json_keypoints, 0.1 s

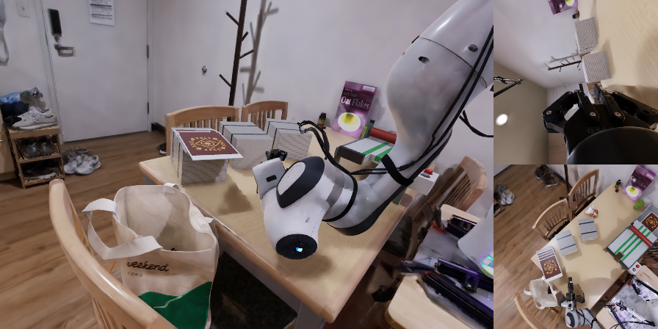R 545 261 146, 75 -66 1, 17 17 -97, 31. Camera 152 821 439, 58 -70 -42, -71 -68 15
{"arm": {"points": [455.0, 341.0, 144.4, 540.5, 257.0, 170.3, 548.9, 265.7, 120.9]}}

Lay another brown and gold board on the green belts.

{"arm": {"points": [459.2, 373.8, 143.2, 560.7, 310.7, 170.4, 564.5, 315.3, 120.4]}}
